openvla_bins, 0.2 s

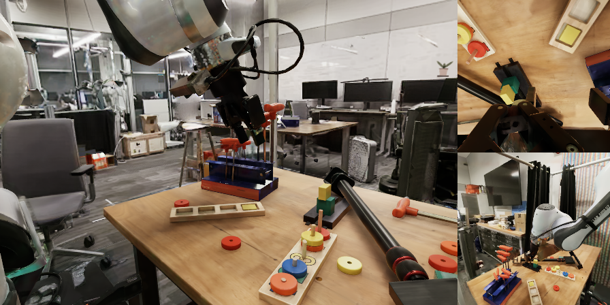R 48 -25 607, 38 88 29, -47 -9 88, 57. Camera 277, -2 -98 -21

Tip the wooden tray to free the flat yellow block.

96 146 135 139 152 114 201
